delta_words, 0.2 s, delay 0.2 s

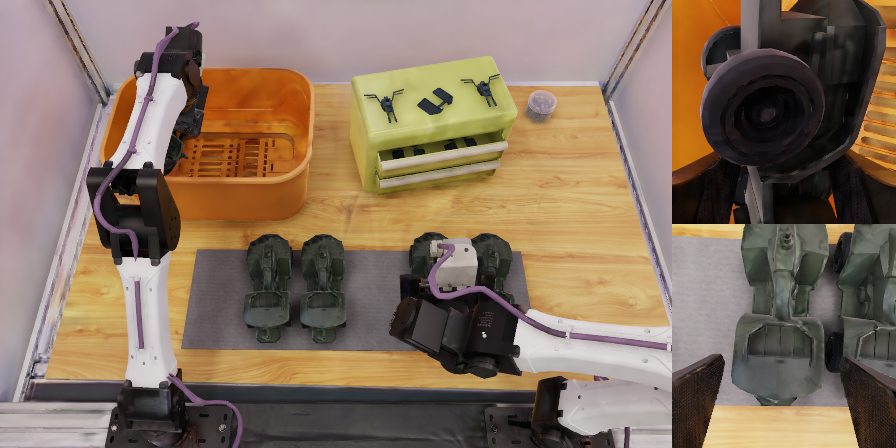R 161 859 364, 2 57 82, 100 -5 1, 83. L -340 829 709, -42 81 41, 89 45 2, 59. Camera 969, -1 86 51, 100 1 0

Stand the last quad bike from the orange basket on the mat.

R left 3 up 32 near 4 tipaway 4 ccw 13 tipright 7 open 1 L right 22 up 80 near 3 tipaway 6 cw 11 tipright 4 close 41
